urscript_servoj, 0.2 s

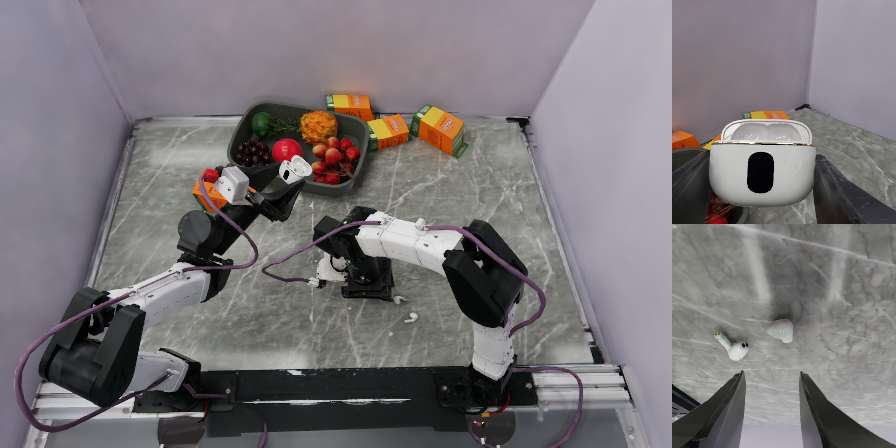R joints 51 109 77 -69 4 -34, 196 -110 59, -5 -19 -98, 100 -7 -4, 32. L joints -24 76 30 70 22 -11, 330 88 303, 62 -68 39, -75 -67 3, 54. Camera -191 15 961, 53 -2 -85, -2 -100 1
servoj([0.8850, 1.9058, 1.3448, -1.2041, 0.0763, -0.5914]) # right
rq_move(161) # right
servoj([-0.4230, 1.3306, 0.5277, 1.2251, 0.3845, -0.1922]) # left
rq_move(96) # left

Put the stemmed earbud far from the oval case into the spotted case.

servoj([0.8853, 1.9536, 1.3735, -1.2283, 0.1176, -0.5396]) # right
rq_move(158) # right
rq_move(217) # left
